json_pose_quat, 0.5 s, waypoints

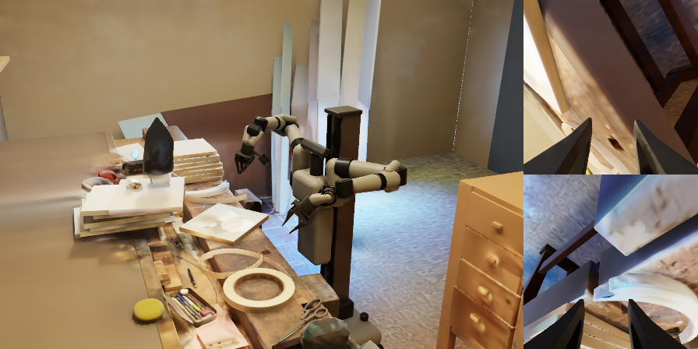R 299 -204 148, 19 -20 -96, 73 69 0, 34. L 350 320 102, 60 -27 -75, -49 62 -61, 34. Base. Camera 1173 1768 913, -42 -84 -34, -90 44 0
{"right": {"position": [0.299, -0.204, 0.148], "rotation": [0.129, 0.392, 0.909, -0.054], "gripper": 0.034}, "left": {"position": [0.350, 0.320, 0.102], "rotation": [0.243, -0.353, 0.867, -0.253], "gripper": 0.034}, "base": [0.000, 0.000, 0.000]}

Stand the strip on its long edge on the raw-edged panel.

{"right": {"gripper": 0.035}, "left": {"position": [0.350, 0.319, 0.102], "gripper": 0.035}, "base": [0.014, -0.002, 0.050]}
